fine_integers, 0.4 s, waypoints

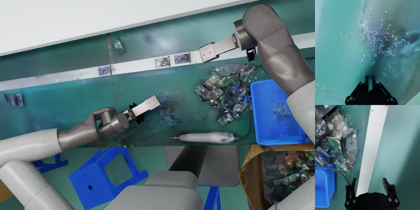R 490 -289 98, 1 0 -100, 99 17 1, 70. L 284 156 9, 1 0 -100, -91 -40 0, 9. Camera 384 -231 895, -8 33 -94, -11 -94 -32
49023,-28853,9752,20203,24016,62,6984,28351,15577,896,-26314,17128,-88,852

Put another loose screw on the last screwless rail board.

49020,-28841,9750,20176,24014,52,7020,28309,15711,765,-26297,17105,-104,0
